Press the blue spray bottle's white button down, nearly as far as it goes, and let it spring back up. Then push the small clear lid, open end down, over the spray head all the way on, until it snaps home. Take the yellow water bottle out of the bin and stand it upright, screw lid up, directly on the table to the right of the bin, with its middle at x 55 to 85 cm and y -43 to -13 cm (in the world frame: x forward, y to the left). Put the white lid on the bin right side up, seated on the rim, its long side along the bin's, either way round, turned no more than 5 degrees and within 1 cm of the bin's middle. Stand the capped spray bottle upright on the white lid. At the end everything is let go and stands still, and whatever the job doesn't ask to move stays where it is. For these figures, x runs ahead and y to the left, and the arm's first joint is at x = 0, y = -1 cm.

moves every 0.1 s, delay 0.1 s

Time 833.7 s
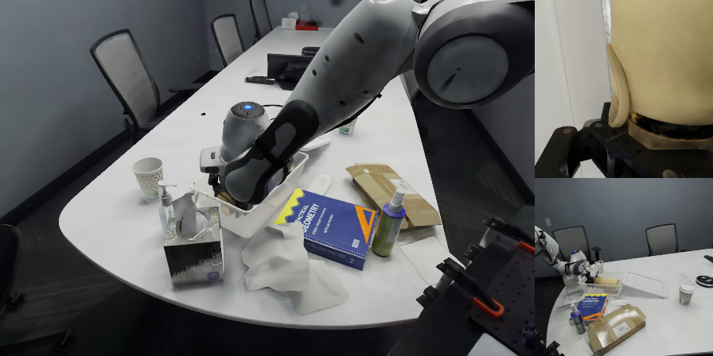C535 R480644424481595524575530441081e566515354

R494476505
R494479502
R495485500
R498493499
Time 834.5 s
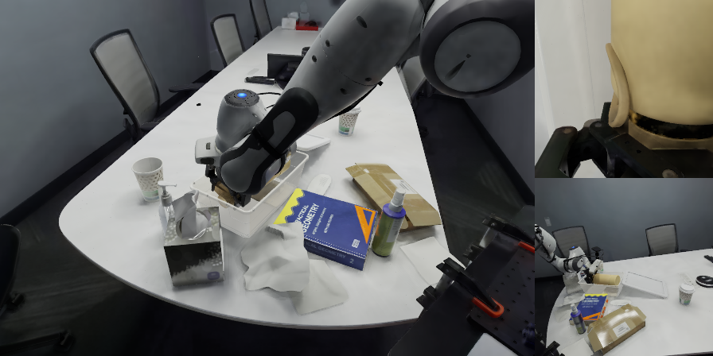C535 R479638425483595526575530442081e566511352

R497501502
R497501502
R497501502
R497501502
R497501502
R496501502
R497490501
R498478499
R500460496
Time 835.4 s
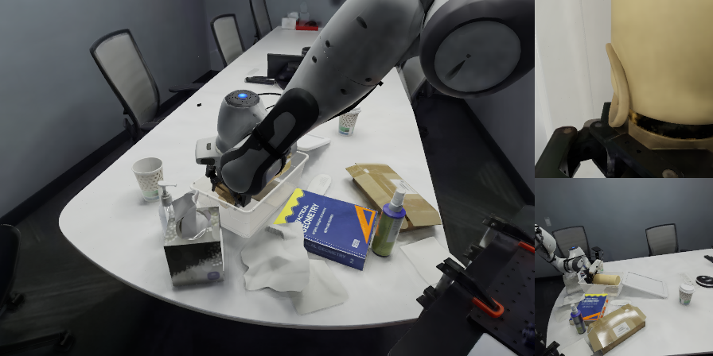C535 R479637425482595526575530442081e566510352

R503444493
R508430491498500501490
R513422488497501501490
R525418493494503504490
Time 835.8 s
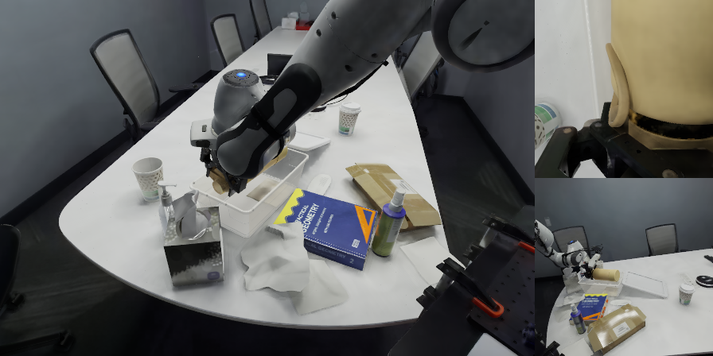C535 R475624427479594528574534442081e568501351

R536416498491504508490
R553425508487505512490e561419523
R566434515485505516490
R576447524486504519490
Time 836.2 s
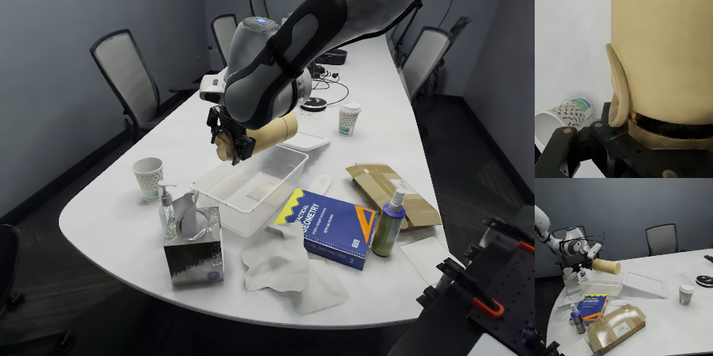C535 R481601431471593524566537435081e577484354

R580457528487504520490
R580466528489504521490
R576471527490504521490
R573473528490504521490
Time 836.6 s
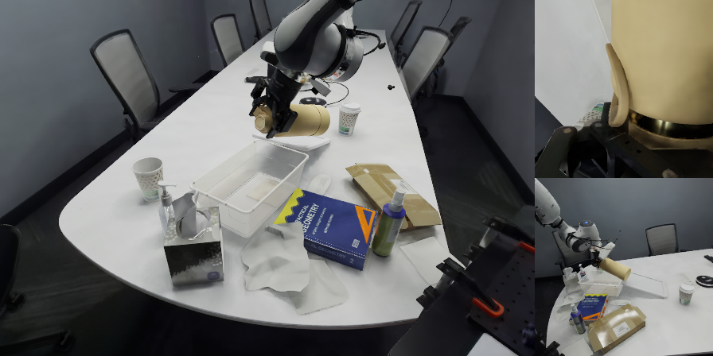C535 R505590445454588514552539424081e601471369

R570473529490505522490
R567472530490505523490
R563472530489505524490e583503517
R560472532489505525490e578509514
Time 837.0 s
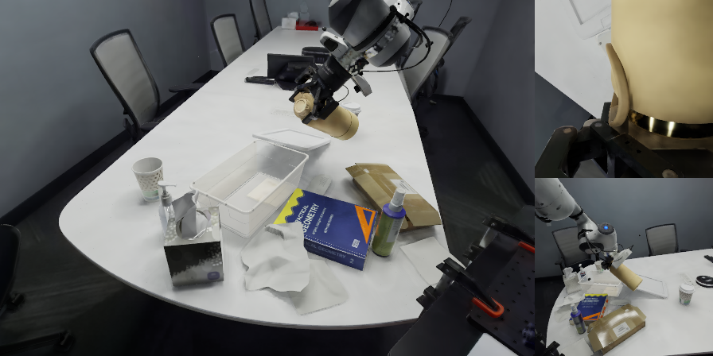C535 R530585458438578510536539415081e626469378

R557472534489505526490
R556472536489506527490
R553470540490507528490
R552467543490507529490
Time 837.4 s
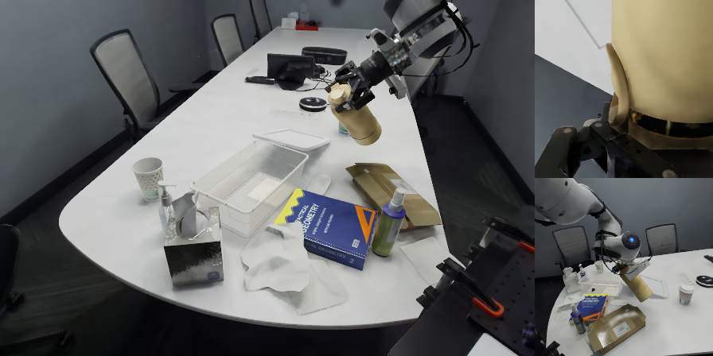C535 R554581469424565507521534408081e648472381

R551466545491507530490
R552465547491508530490
R554465548491508530490
R557466547491508530490
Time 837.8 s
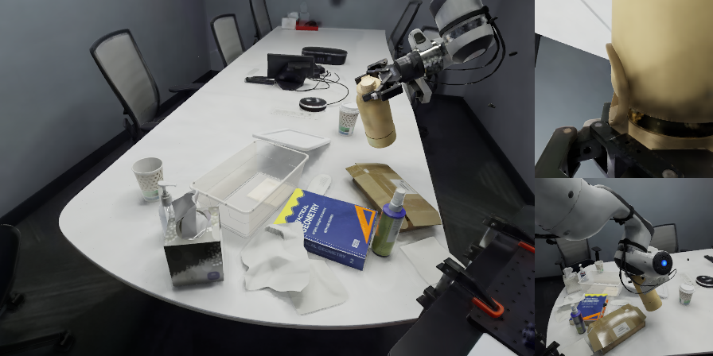C535 R576576482412547508505526403081e663480383

R560466546490509530490
R561468542490509529490
R560469538491508528490
R552473526492507525490
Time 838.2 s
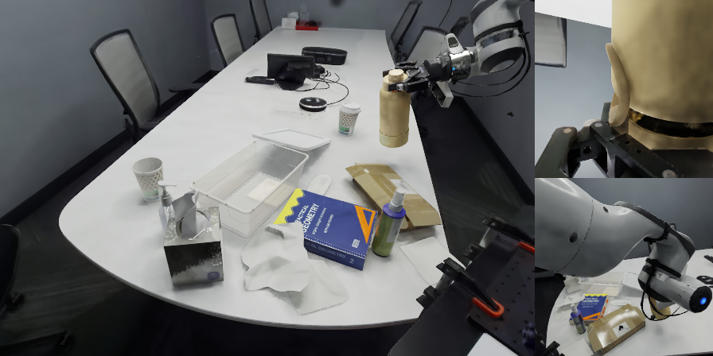C535 R598573493405528513491514401081e675491384

R545477516494505523490
R529487502495504520490
R516496493497503517490
R504512494499502514490
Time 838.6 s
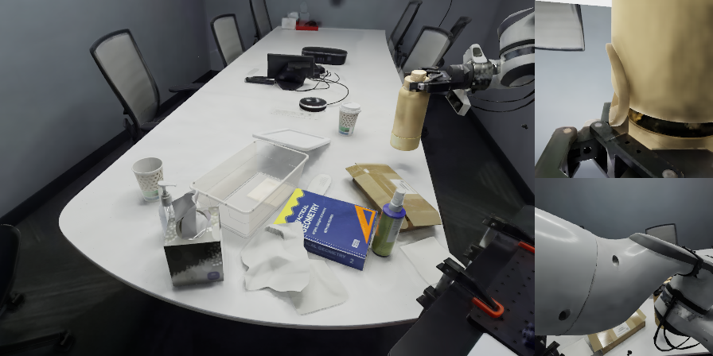C535 R614574496403515518483505402081e682500383

R497524497500501511490
R492526504502500509490
R491524510504499508490
R491514512505499507490
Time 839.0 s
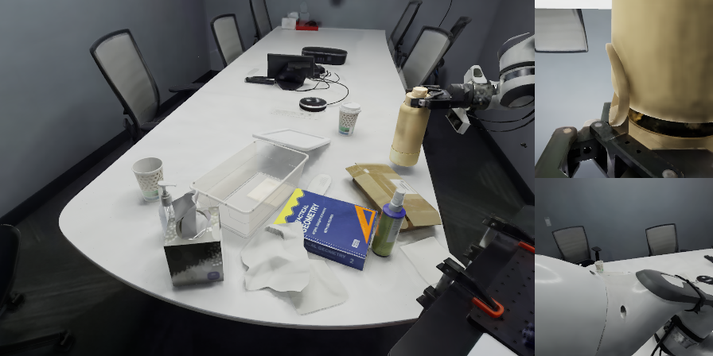C535 R616587493403511519480499402081e684508383

R491506511505499507490
R494493503505498506490
R496484496505498506490
R496485496504499505490
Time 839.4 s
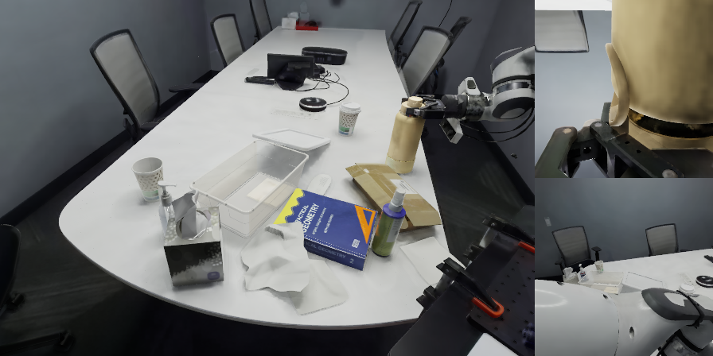C535 R616593494402509520480499402081e683515385

R495485496504499505490
R495485496504499505490
R495485496504499505490
R495485496504499505490
R496485497503499505490
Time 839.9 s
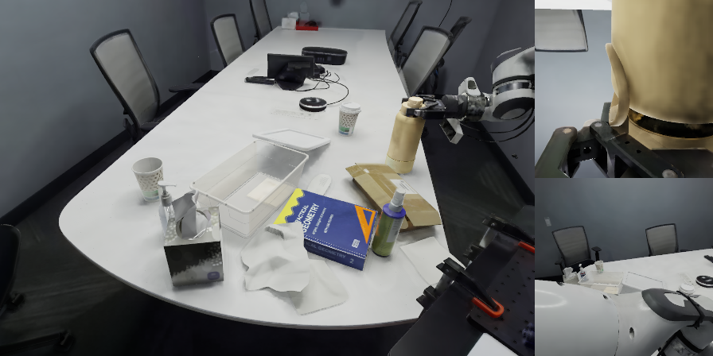C535 R615593494402508519481501402081e683515385

R497486499502500504490
R498488501501501503490
R499491501
R499494500
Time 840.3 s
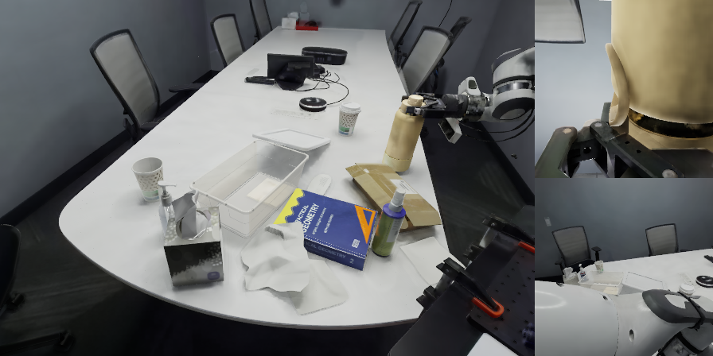C535 R615591493402504519481502402081e683515385

R500496500
R500498500
hold
hold
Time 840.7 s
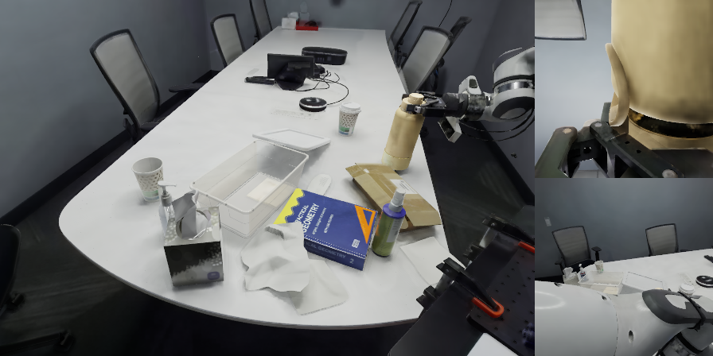C535 R615589493402503519481502402081e684515385

hold
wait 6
R500506506
R500509510
R500511510
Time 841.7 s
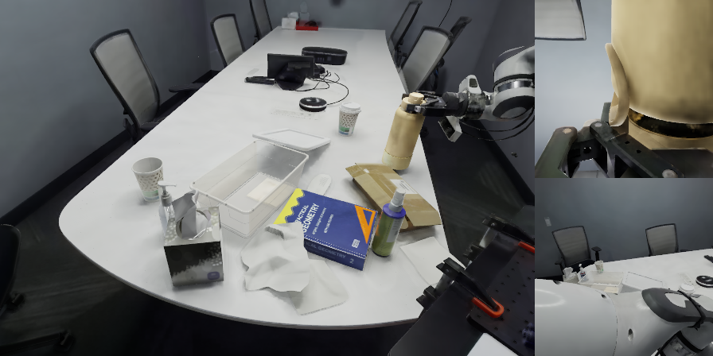C535 R615589493402504519481502402081e684515385

R499513510
R499515509
R498516508
R498514502
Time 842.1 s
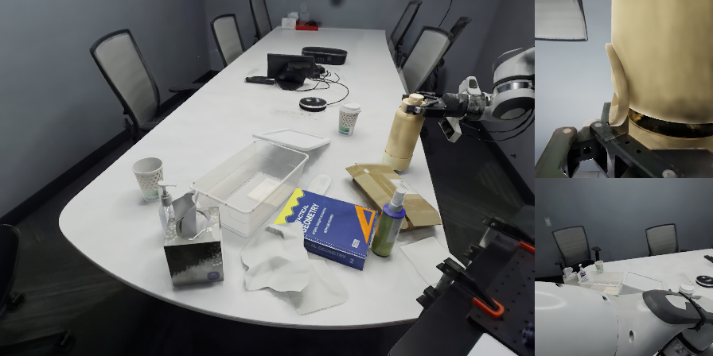C535 R615590494402504520481502402081e683516385

R498511497
R498509497
R498507498
R498506499
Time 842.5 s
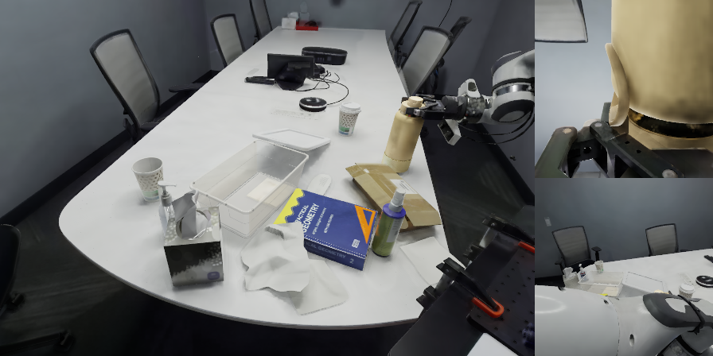C535 R615592493402504520480501402081e683517385

R499505500
R499505500
R499505500
R499505500
R499504500
R499503501
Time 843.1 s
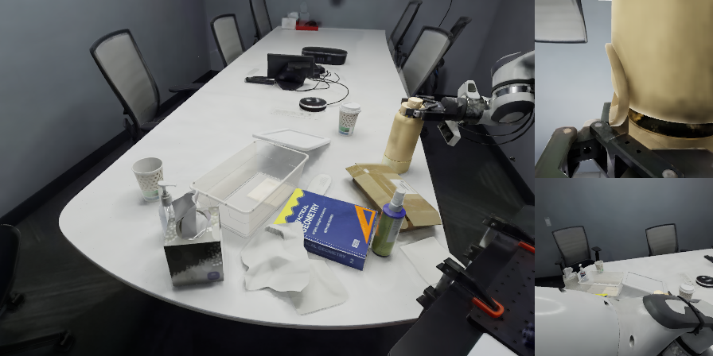C535 R615593493402504520481501402081e683517385

R500502501
R500502501
R500502501
R500502501
R500502501
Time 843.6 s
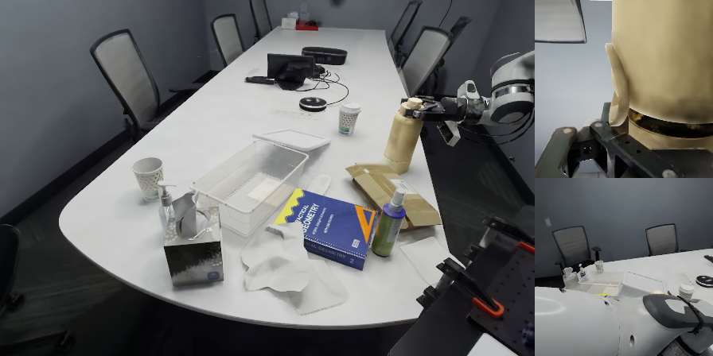C535 R614593493402504519481502402081e683517385

R500502502
R500502502
R500502502
R500502502
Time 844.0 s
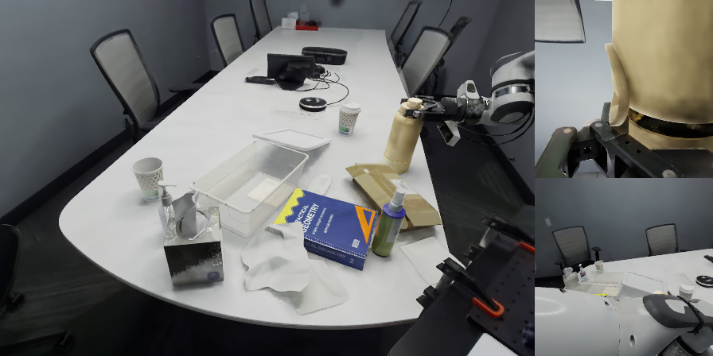C535 R614593493402504519481502402081e683517385

R500502502
R500502502
R500502501
R500503501
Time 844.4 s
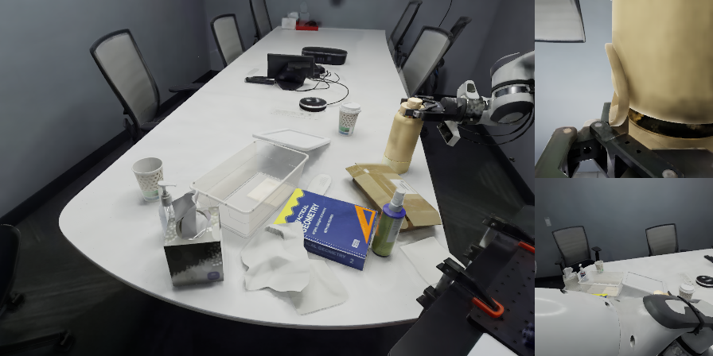C535 R614593493402504519481502402081e683518385

R500504501
R500504501501500499514
R500504501501500499507
R500504501501500499507
R500504500
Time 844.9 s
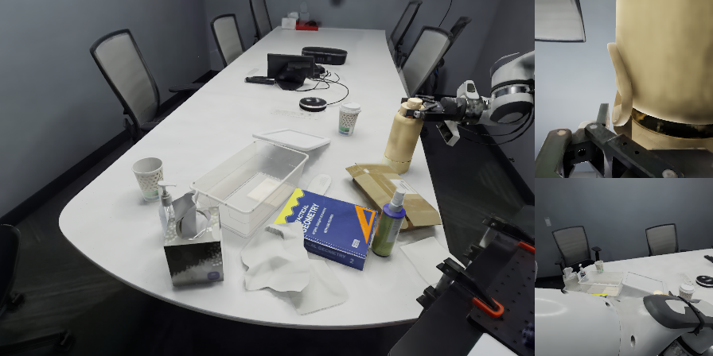C535 R614593493402504519481502402087e683518386

R500504497
R500503496
R500503496
R501502497
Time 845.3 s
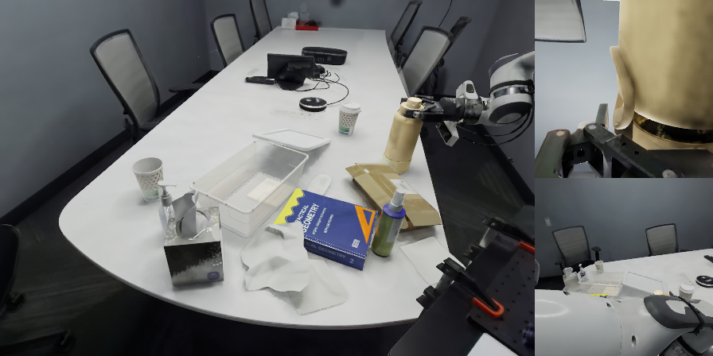C535 R614594494402504519481503402088e682519386

R501501497
R501501497
R501501497
R501501497
R501500498
R500499498
R500498499
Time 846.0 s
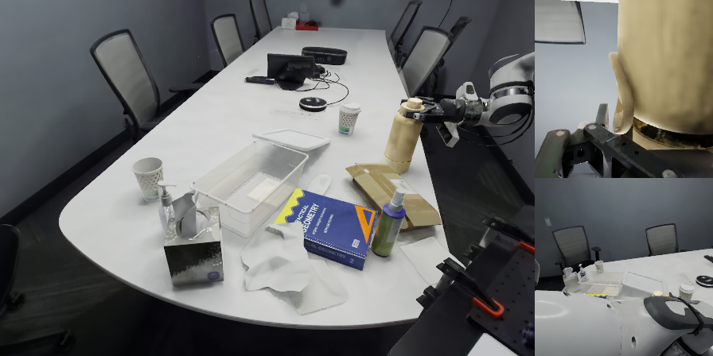C535 R615595493402504519482503402088e682519386

R500497499
R500497499
R500497499
R500497499
R500496499
R500496500
R500496500
R500497500
hold
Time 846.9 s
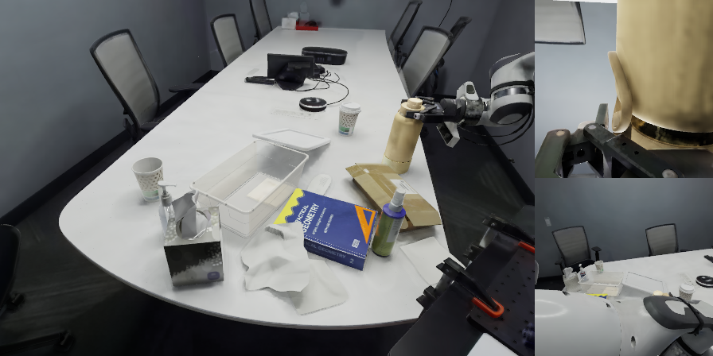C535 R615594493402505518482503402088e683518386

hold
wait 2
R504494500
R508489499
R510477499
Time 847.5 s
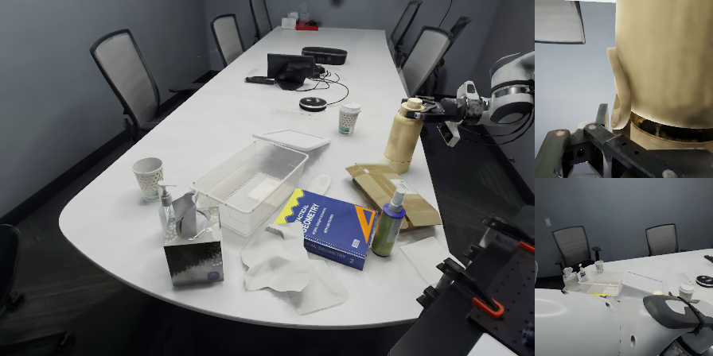C535 R615594493402505519482503402088e683517385

R511467498
R510456497496501500500
R508448497493502500500
R498447497483507497500
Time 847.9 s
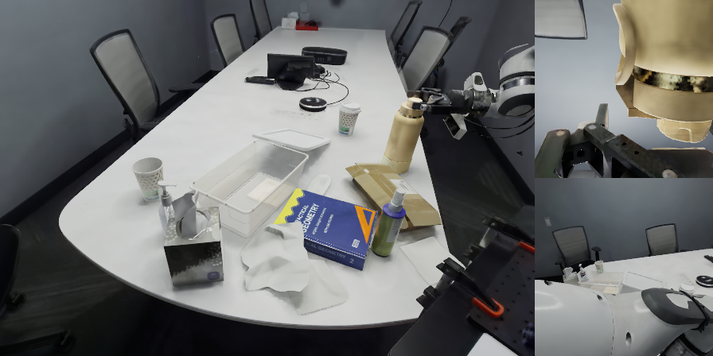C535 R618585493402504519481503402088e685511383

R488451496473512494500
R472463494465516491493
R461473490461517490493
R455484488459518489493
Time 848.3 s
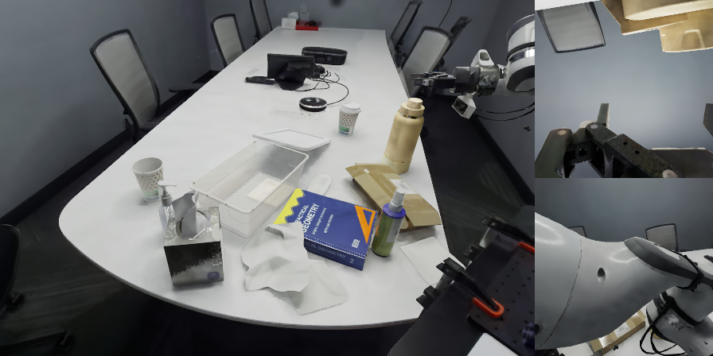C535 R615571495405512529469482407083e684494379

R453491489458518489500
R453496492459519489500
R453498495459520489500
R447503498460520490493
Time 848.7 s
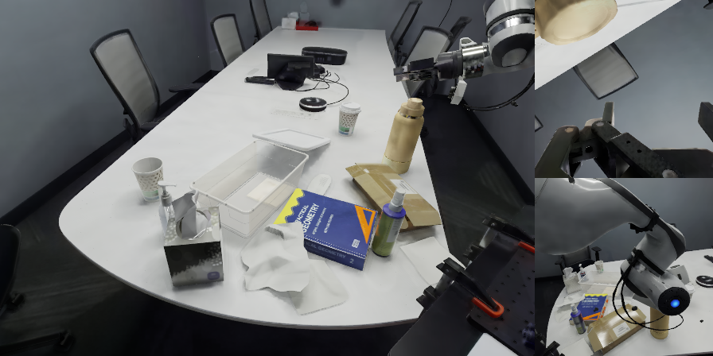C535 R600569492414535536450451428079e672476376

R442507500461521491493
R441515502461521491491
R441521503461521491500
R447525506461521491495
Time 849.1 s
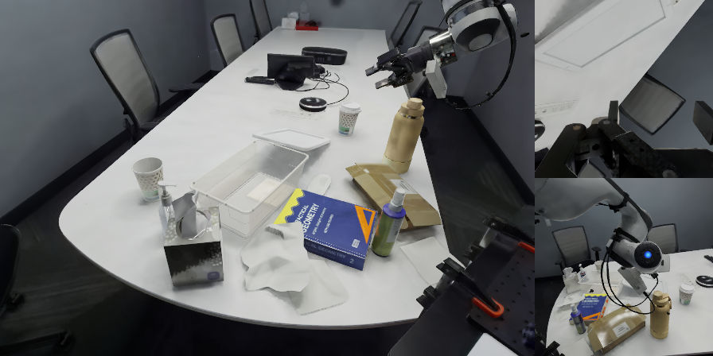C535 R582573490425558532434435463069e654469378

R452525510463521492500
R467517513473517494500
R466521514473517494500
R463528512469518495500
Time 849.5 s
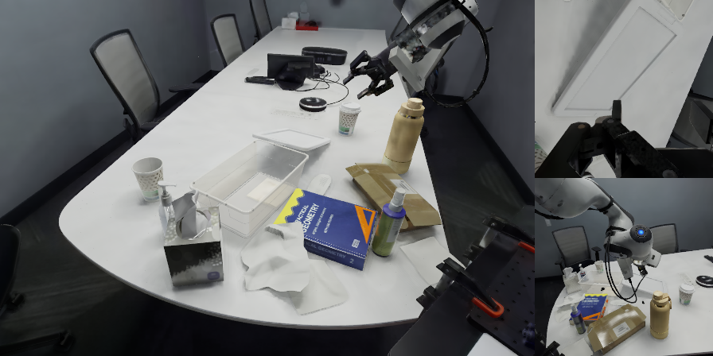C535 R570580488437574522424436498066e638470381

R457539512464519494494
R450547512462520493494
R448558515465518493492
R449565519468517493500
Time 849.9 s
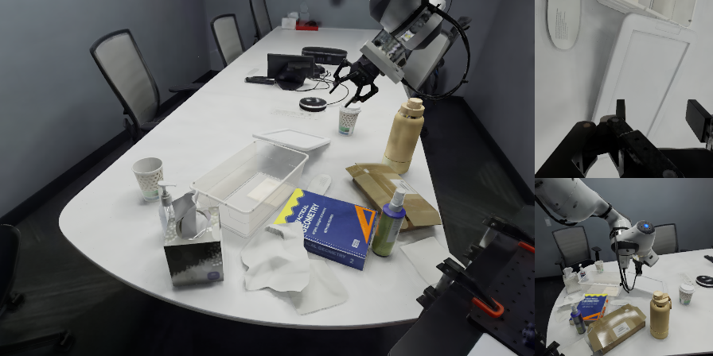C535 R560589487444583505423446533059e627478385

R458567522478512494500
R467565524488507496500
R477552520494503498500
R484539515497502499500
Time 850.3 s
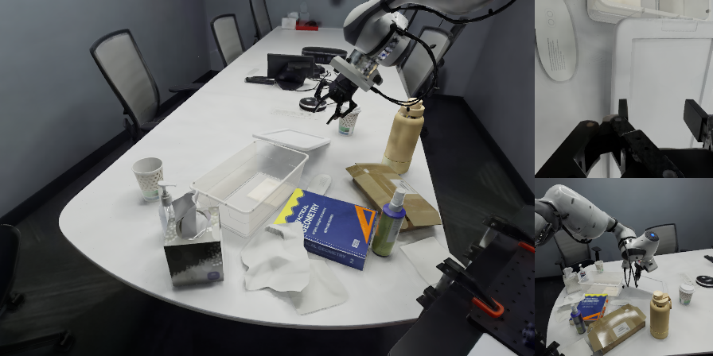C535 R550606490448585494425459552056e618497392

R490520505
R494506496
R493500495
R493498495
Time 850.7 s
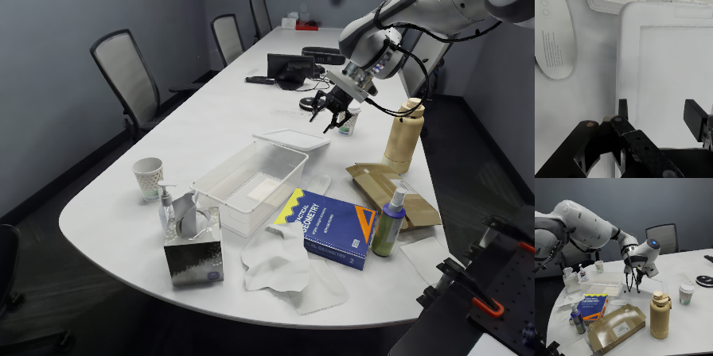C535 R549613492448585493426459553056e617505394

R493499495
R493500495
R493500494
R493500494
R494500495
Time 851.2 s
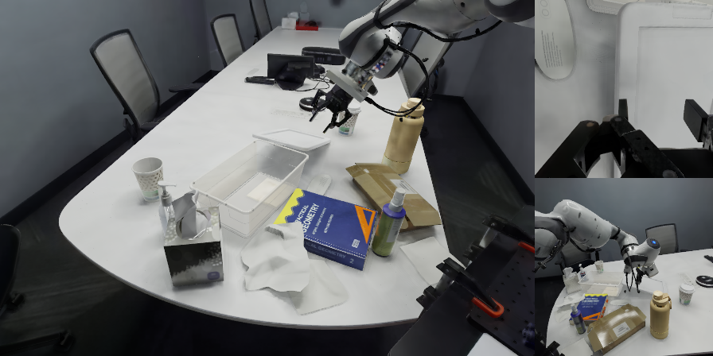C535 R549613491448585493426459553056e616505394

R496500497
R499500498
hold
R502500500
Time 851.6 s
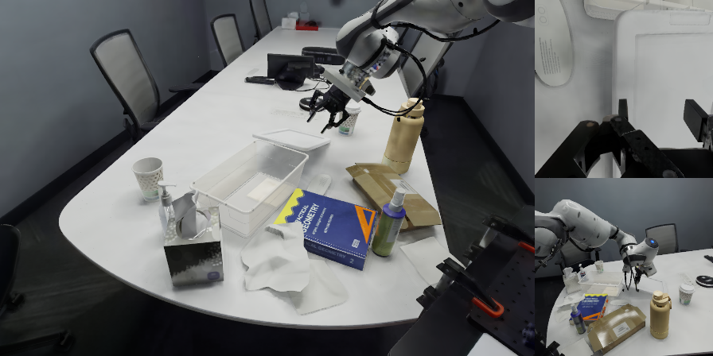C535 R547613490449585493426460554056e615504393

hold
hold
hold
hold
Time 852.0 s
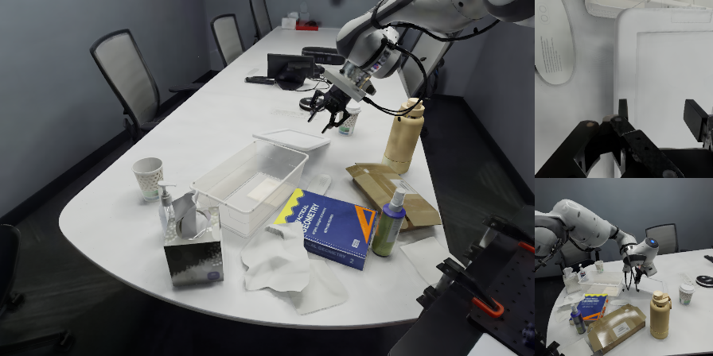C535 R548613491449586493426460554056e615505393

R500510510498498499500
R500520521498498498500
R500529523
R497537522
R494542513
